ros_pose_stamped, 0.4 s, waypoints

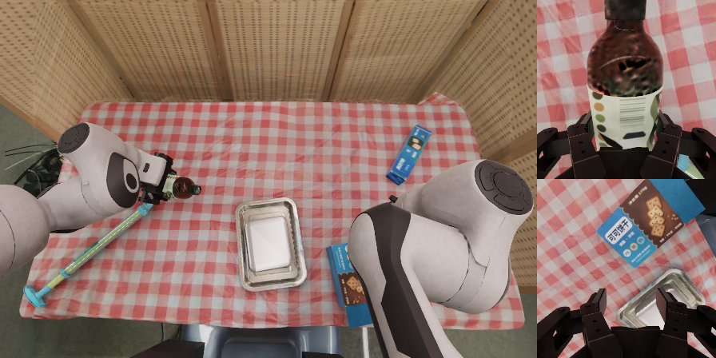R 403 -254 254, 2 11 -99, -86 51 4, 55. L 527 268 94, 8 -22 -97, -98 16 -11, 61. Camera 267 -36 884, 36 2 -93, 8 -100 0
right_pose: {position: {x: 0.4027, y: -0.2540, z: 0.2543}, orientation: {x: -0.494, y: 0.868, z: 0.044, w: 0.036}}
right_gripper: {position: 0.0552}
left_pose: {position: {x: 0.5269, y: 0.2676, z: 0.0935}, orientation: {x: 0.639, y: -0.760, z: 0.109, w: 0.040}}
left_gripper: {position: 0.0606}

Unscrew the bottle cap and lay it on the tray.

right_pose: {position: {x: 0.4031, y: -0.1799, z: 0.2606}, orientation: {x: -0.472, y: 0.880, z: 0.033, w: 0.029}}
right_gripper: {position: 0.0554}
left_pose: {position: {x: 0.5003, y: 0.2563, z: 0.1194}, orientation: {x: 0.649, y: -0.729, z: 0.193, w: 0.105}}
left_gripper: {position: 0.0207}
